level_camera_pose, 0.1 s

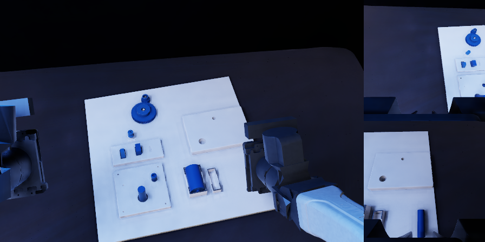R 165 771 402, -11 68 72, 99 -1 17, 33. L -256 633 315, -10 78 62, 99 0 16, 23. Camera 823, 0 82 58, 100 0 0
R541693350489568572599499517033 L436658329490578562599500516023

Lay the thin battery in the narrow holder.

R541694351486567573598500519032
